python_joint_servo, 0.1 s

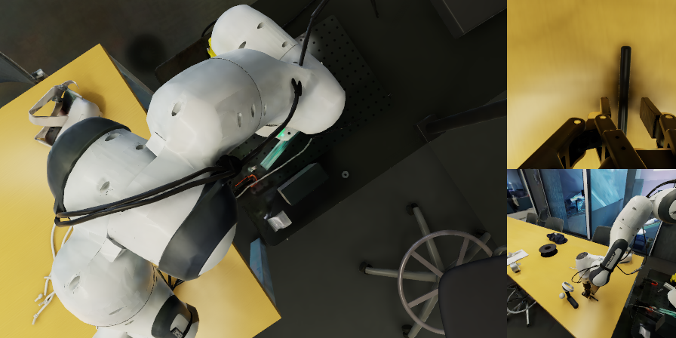R joints 16 38 11 -116 -7 146 32, 493 270 18, -14 0 -99, 0 100 -1, 36. Camera 129 131 997, -1 -2 -100, -85 53 0
arm.servo_j([0.287, 0.661, 0.185, -2.016, -0.130, 2.542, 0.550])
arm.gripper.move(0.036)

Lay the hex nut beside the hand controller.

arm.servo_j([0.284, 0.641, 0.189, -2.026, -0.126, 2.531, 0.548])
arm.gripper.move(0.035)
